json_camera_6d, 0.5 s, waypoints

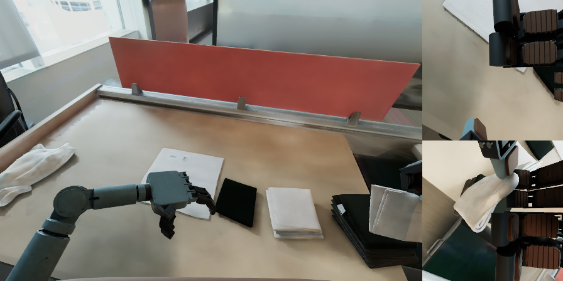R 508 136 499, -2 82 57, 1 57 -82, 4, tips -71 -84 97, -68 -96 101, -43 -100 95, -14 -81 61, 5 -92 53. L -83 228 576, -21 85 48, 67 -23 71, 124, tips -80 55 119, -109 193 102, -83 205 99, -12 83 61, 8 92 53. Base. Camera 677, 2 -76 -65
{"right": {"position": [0.508, 0.136, 0.499], "rotation": [1.000, 0.008, 0.023, 0.014, 0.567, -0.824], "gripper": 0.004, "thumb": [-0.071, -0.084, 0.097], "index": [-0.068, -0.096, 0.101], "middle": [-0.043, -0.100, 0.095], "ring": [-0.014, -0.081, 0.061], "little": [0.005, -0.092, 0.053]}, "left": {"position": [-0.083, 0.228, 0.576], "rotation": [-0.715, -0.465, 0.522, 0.668, -0.235, 0.706], "gripper": 0.124, "thumb": [-0.080, 0.055, 0.119], "index": [-0.109, 0.193, 0.102], "middle": [-0.083, 0.205, 0.099], "ring": [-0.012, 0.083, 0.061], "little": [0.008, 0.092, 0.053]}, "base": [0.000, 0.000, 0.000]}

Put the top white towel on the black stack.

{"right": {"position": [0.512, 0.137, 0.500], "rotation": [1.000, 0.012, 0.018, 0.008, 0.566, -0.824], "gripper": 0.002, "thumb": [-0.071, -0.084, 0.096], "index": [-0.068, -0.096, 0.102], "middle": [-0.043, -0.100, 0.095], "ring": [-0.014, -0.082, 0.062], "little": [0.005, -0.092, 0.054]}, "left": {"position": [-0.105, 0.216, 0.579], "rotation": [-0.709, -0.474, 0.522, 0.673, -0.235, 0.701], "gripper": 0.124, "thumb": [-0.080, 0.055, 0.119], "index": [-0.109, 0.194, 0.101], "middle": [-0.083, 0.204, 0.099], "ring": [-0.012, 0.083, 0.062], "little": [0.008, 0.092, 0.054]}, "base": [0.000, 0.000, 0.000]}
